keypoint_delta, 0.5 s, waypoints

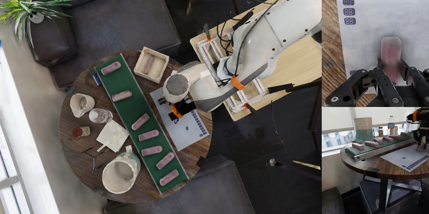R 50 942 118, 0 100 0, -88 0 -47, 30. Camera 963, 0 100 8, 100 0 0

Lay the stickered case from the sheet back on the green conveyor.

R481429506472500489527501512
